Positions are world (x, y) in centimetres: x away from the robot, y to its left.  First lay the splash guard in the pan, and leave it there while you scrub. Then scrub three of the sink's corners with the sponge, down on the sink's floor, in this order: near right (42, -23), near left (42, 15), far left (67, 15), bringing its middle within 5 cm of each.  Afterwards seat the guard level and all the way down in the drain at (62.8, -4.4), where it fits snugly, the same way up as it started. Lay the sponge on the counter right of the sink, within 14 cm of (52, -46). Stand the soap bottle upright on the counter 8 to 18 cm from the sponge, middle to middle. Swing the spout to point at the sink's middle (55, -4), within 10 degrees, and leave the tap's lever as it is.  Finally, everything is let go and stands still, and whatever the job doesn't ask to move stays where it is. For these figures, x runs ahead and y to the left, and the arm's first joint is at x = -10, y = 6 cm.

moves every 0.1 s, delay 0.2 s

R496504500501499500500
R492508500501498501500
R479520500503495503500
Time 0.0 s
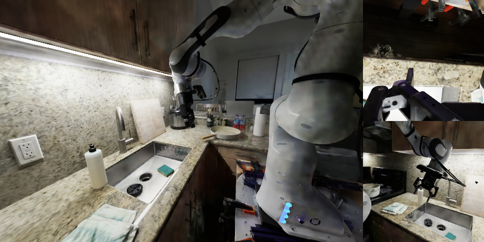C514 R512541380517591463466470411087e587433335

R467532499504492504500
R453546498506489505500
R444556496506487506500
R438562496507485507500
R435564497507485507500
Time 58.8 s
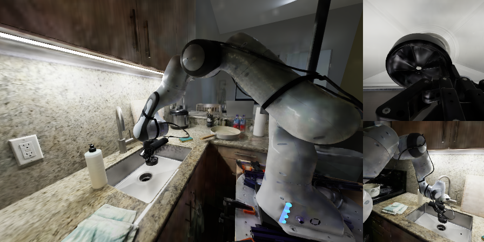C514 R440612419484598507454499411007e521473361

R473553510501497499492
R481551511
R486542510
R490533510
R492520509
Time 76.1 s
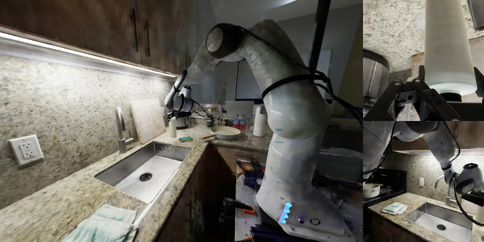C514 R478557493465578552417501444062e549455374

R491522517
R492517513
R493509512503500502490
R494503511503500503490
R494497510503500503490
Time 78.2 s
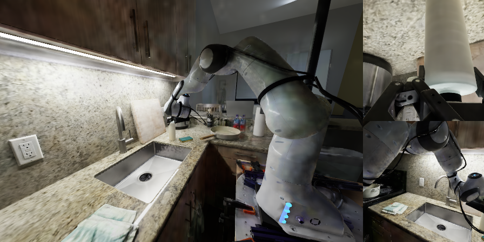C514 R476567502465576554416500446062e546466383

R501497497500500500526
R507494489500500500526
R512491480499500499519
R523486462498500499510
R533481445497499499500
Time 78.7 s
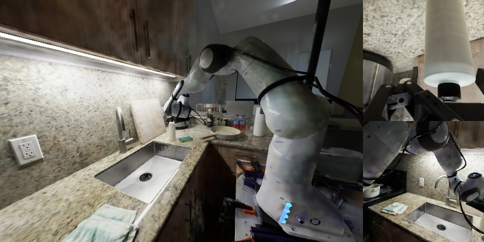C514 R475566502465575556416500446081e546465383

R530478429497497499500
R525476419497494498500
R506478409497489497500
R489480402497484497500
R477482399497481497500
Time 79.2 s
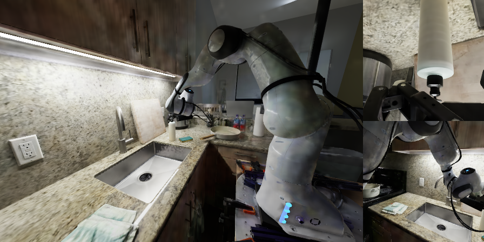C514 R480559488462574555417500444087e553454376

R473483400498480497500
R473484403499480497500
R473485406500480496500
R471488409500481496500
R469491412500482496500
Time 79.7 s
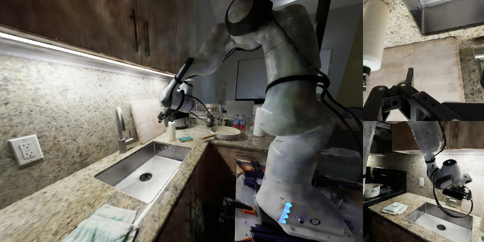C514 R464550454450575543433498426087e561444364

R464496415500484495500
R460500418500486495500
R460503427499489495500
R468503442498493496500
R468502448497495497500
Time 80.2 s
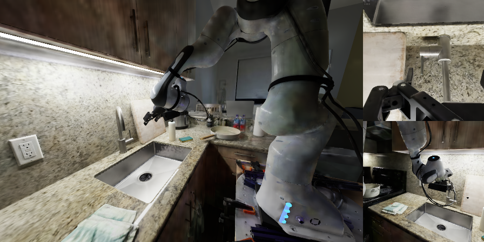C514 R446545423442574533451501413087e560440354

R478502464497498497500
R469504473497498497500
R459506478497498497500
R449510493497499497500
R443515506497500497500
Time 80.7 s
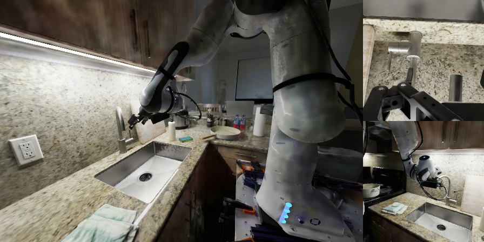C514 R433544406440575529458501409087e553441347

R450518519498501497500
R458519526498502497500
R481518533498503497500
R500515537498504497500
R519512541498505497500
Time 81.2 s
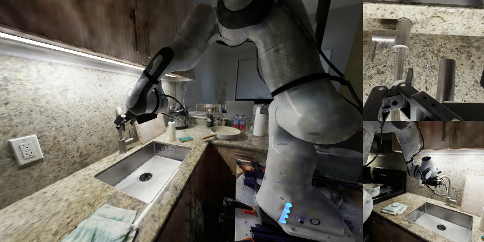C514 R415545408439575527460501409087e543447348

R530509542498505497500
R536507541498505497500
R540507543498507497500
R540507541498507497500
R538506538498507497500
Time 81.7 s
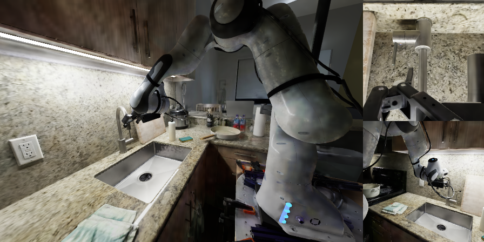C514 R419547422441575530454500411087e542449354

R531506527498506497500
R525506518498504498500
R520506501497503498500
R519506490497501498500
R529502478498501498500
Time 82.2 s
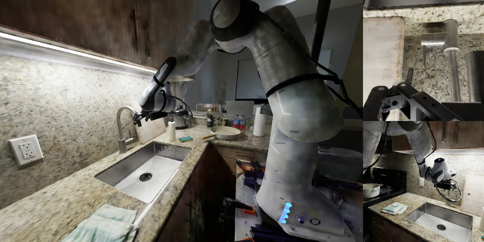C514 R429547438444575536447501415087e544449358

R540498469498500498500
R555492462498500497500
R566488457498500497500
R566487459499500497500
R563488461499500497500
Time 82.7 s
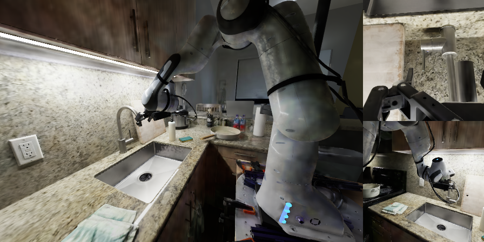C514 R434547434444575535446500416087e548446356

R552493469500500497500
R541497476500500497500
R529501485500500497500
R520504491
R515505494
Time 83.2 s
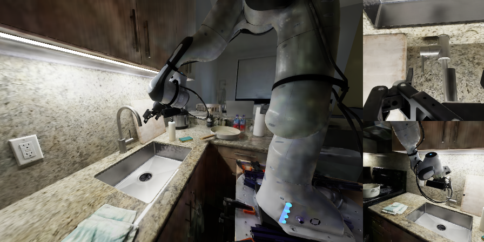C514 R451541423444575535446499416087e562438346

R512505495
R511504495
R510504495
R509503496
R506501496
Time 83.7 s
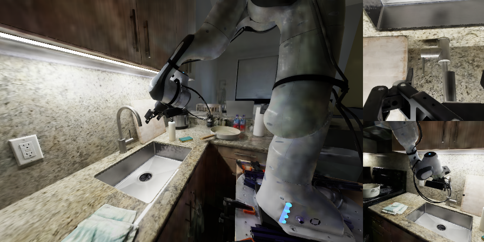C514 R453542422445576535446500416087e563437345

R503500497
R501500498
hold
hold
hold
